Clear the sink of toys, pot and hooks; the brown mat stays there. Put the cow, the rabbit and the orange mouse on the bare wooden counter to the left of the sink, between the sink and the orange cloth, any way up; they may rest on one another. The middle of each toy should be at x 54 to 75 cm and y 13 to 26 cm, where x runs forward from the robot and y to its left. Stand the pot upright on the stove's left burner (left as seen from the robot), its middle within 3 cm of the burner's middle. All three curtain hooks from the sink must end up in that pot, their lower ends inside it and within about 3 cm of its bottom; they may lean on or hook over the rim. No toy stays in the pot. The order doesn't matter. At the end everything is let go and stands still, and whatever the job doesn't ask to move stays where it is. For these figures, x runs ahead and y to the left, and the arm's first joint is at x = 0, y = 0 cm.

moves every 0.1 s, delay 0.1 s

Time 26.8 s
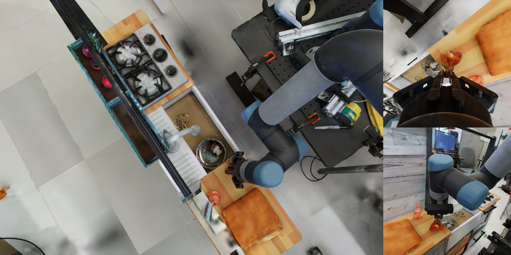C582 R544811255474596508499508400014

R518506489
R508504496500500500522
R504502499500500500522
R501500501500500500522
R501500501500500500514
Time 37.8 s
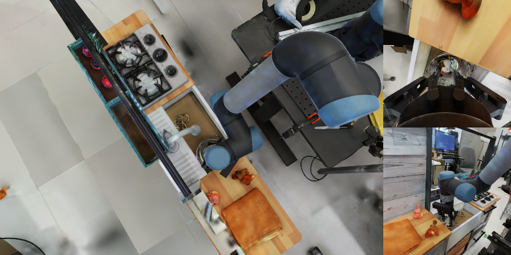C582 R527833272501599514445512418039

R500505501500504500500
R501506501500503500500
R501506501500503500500
R501504501
R501505501
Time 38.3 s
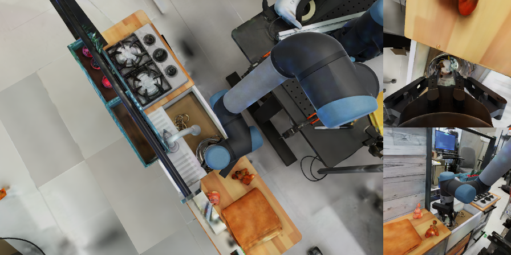C582 R527834272501599514441511420039

R500505501
R500506501
R500505501
R500505501
R500505501
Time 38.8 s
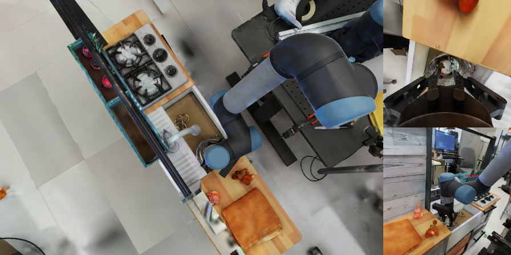C582 R527836272501599514440512421039

R500505501
R500505500
R500505501
R499506501
R500506501
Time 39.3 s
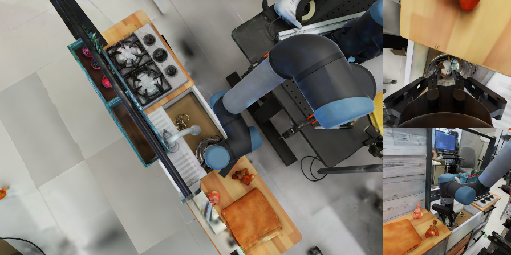C582 R527837273501599514440512421039

R500506500
R500505501
R500505501
R501504501
R501505501
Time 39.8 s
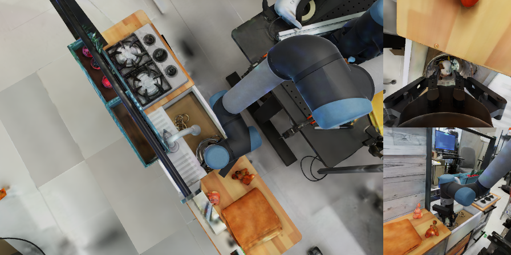C582 R527838273501599514440512421039

R501505501
R501506501
R500505501
R500506501
R500505501
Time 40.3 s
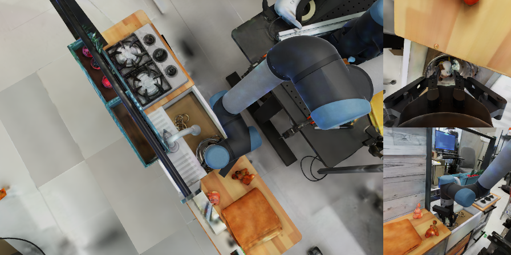C582 R527839273501599514440512421039

R500505501
R500505501500501500493
R500506501500501500493
R500506501500501500493
R500505501
